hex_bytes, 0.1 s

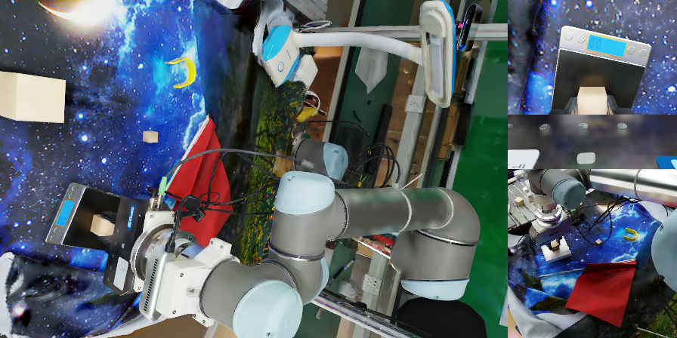R 274 541 -293, 0 100 0, 36 0 93, 29. Camera 581, 75 58 -32, 61 -79 0

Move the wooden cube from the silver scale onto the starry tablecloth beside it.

80480B7C1800800800FFF
